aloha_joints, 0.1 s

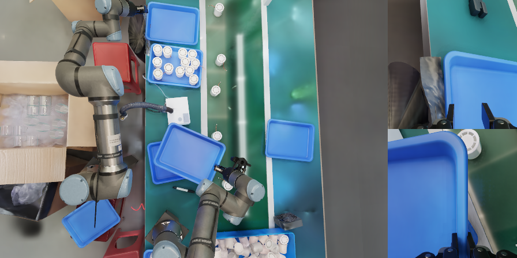R joints -84 -105 -132 -32 110 -10, 429 -225 200, -1 35 -94, 27 -90 -34, 13. L joints -47 -168 -44 -29 58 -6, 884 662 99, 66 -12 -74, 44 -74 52, 35. Camera 377 51 1242, 12 -5 -99, 62 -78 12
[-0.827, -2.928, -0.772, -0.514, 1.006, -0.099, 0.40, -1.472, -1.824, -2.309, -0.557, 1.928, -0.179, 0.15]

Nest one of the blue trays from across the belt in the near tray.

[-0.827, -2.928, -0.772, -0.514, 1.006, -0.099, 0.40, -1.344, -2.079, -2.148, -0.661, 1.914, -0.515, 0.00]
